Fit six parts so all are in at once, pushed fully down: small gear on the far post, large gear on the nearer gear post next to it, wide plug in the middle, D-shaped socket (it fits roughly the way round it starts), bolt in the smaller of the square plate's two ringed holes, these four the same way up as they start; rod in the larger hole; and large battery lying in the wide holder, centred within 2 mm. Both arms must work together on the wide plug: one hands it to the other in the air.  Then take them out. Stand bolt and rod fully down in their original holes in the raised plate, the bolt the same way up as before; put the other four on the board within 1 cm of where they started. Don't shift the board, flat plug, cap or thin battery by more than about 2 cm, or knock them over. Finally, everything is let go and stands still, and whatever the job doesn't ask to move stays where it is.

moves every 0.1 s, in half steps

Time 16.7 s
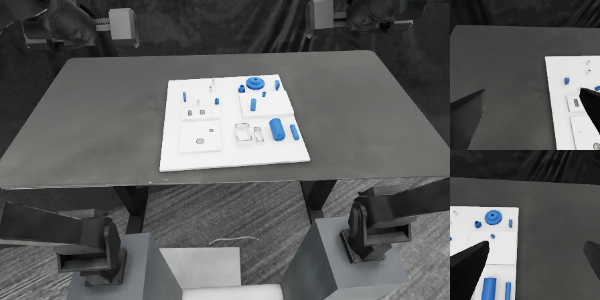C550 R559569383494564576600499509087 L437570377495566575600500507086

R499502504
R492512514494498500500
R482522530487496499500
R471534545480492498500
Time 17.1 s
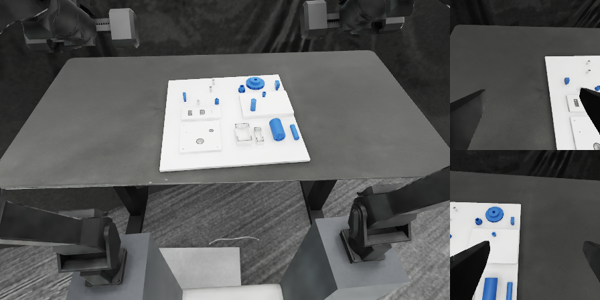C550 R558571386493568573599499511086 L437571377495566575600500507086

R465548555476492499500
R459566560472490498500
R451578563470490496500
R445590561469488495500
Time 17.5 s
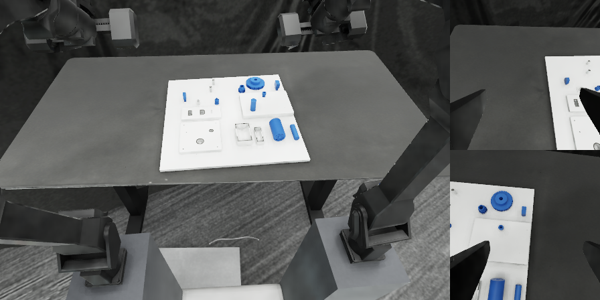C550 R549584397490581558598500518086 L437571377495566575600500507086

R442600558467488494500
R442608549467488494500
R443610540469490495500
R447608530470490494500
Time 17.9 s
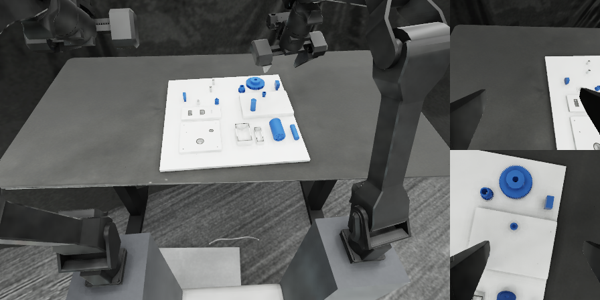C550 R537609407490593534596500527086 L437571377495566575600500507086

R454598520474492495500
R462582514480494495500
R472562509484494496500
R485536505491496497500
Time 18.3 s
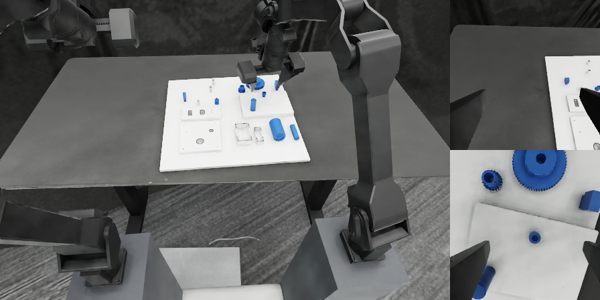C550 R530624408492598521595501531086 L437571377495566575600500507086

R494512503
hold
hold
hold
hold
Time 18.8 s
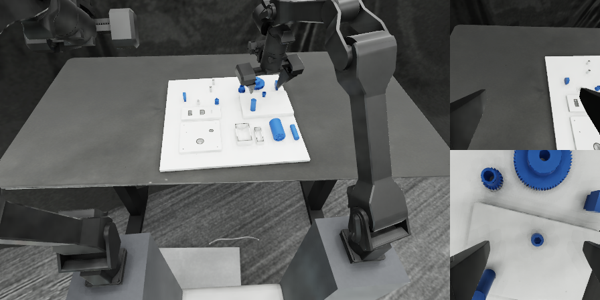C550 R530625408492598520595501531086 L437571377495566575600500507086

R499508504500500500460
R499516507500500500460
R499514504500500500460
R500514500500500500477
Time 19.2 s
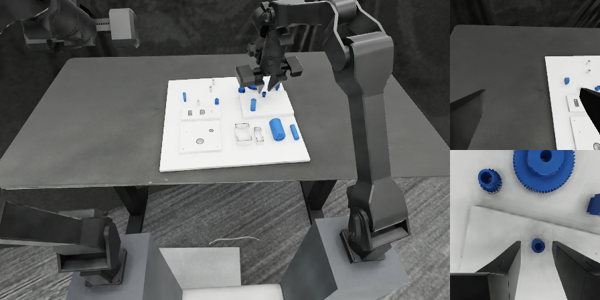C550 R529628409492598520595501531029 L437571377495566575600500507086

R500516500
R500514500
R500508500
R500506500
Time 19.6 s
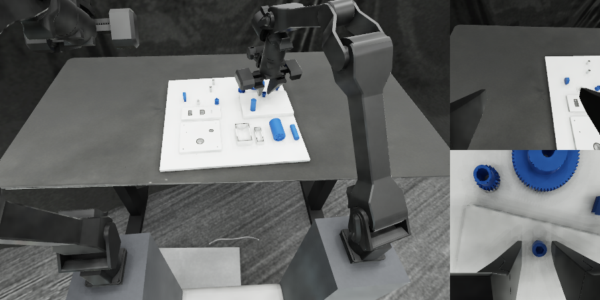C550 R529630409492598520595501531027 L437571377495566575600500507086

R500504500500500500480
R500502500500500500480
R500500500500500500493
hold
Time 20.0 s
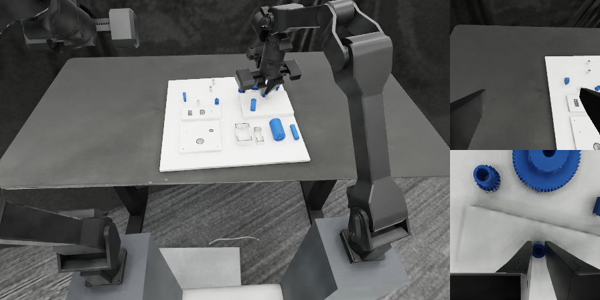C550 R529630409492598520595501531010 L437571377495566575600500507086

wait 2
R500498500
hold
R500490500
R501480499
R501476499
R500474500
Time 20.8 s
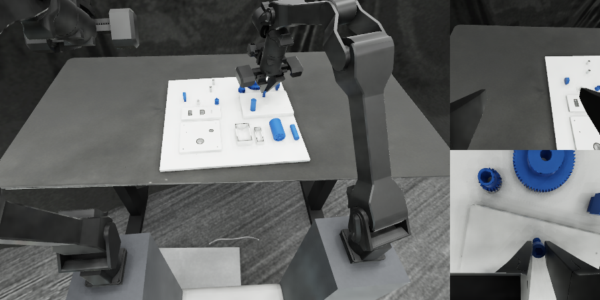C550 R529628409492598520595501531010 L437571377495566575600500507086

R500478500
R500478500
R500486500
R501492501
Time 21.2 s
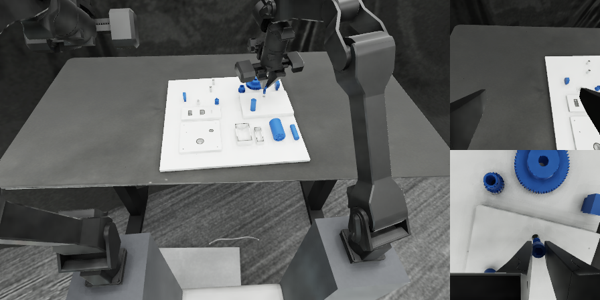C550 R529624409492598520595501531010 L437571377495566575600500507086

R500498500
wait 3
R489500497501496501500
R457500481506488503500
R418502458510478507500
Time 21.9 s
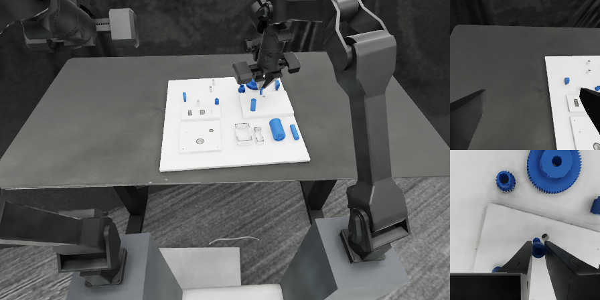C550 R527624408491597521594501534010 L437571377495566575600500507086

R389504433513470510500
R376504412516464512500
R379506395517460514500
R391508385516460512500
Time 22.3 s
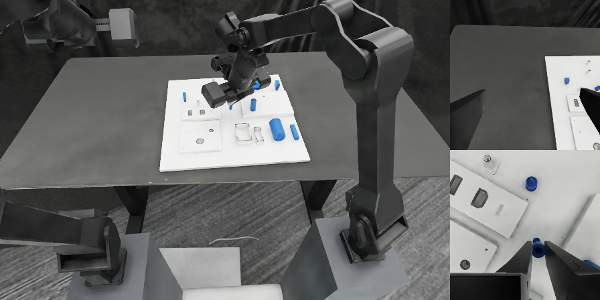C550 R503624392477593527583504556010 L437571377495566575600500507086

R411506390513466512500
R438506411512474511500
R466504443507484507500
R487502476503492503500
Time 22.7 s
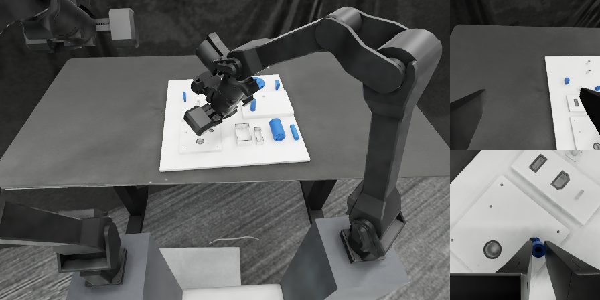C550 R490626374465589529570504571010 L437571377495566575600500507086

R498498496
R500500500
hold
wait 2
R500506500
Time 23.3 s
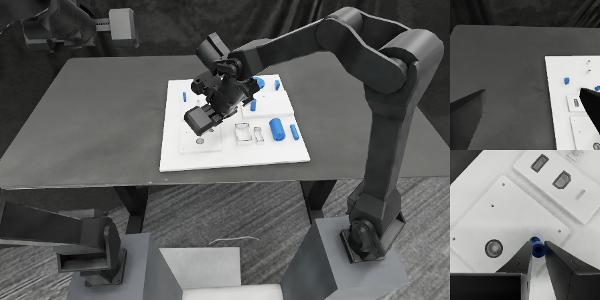C550 R490626374465589529570504571010 L437571377495566575600500507086

R499510499501502499500
R500516497
R500512497
R500508500
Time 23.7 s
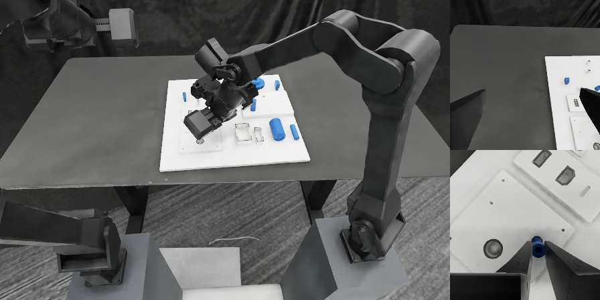C550 R490628373465589530570503571010 L437571377495566575600500507086

R500508500
R501506499
R503504497
R504504496
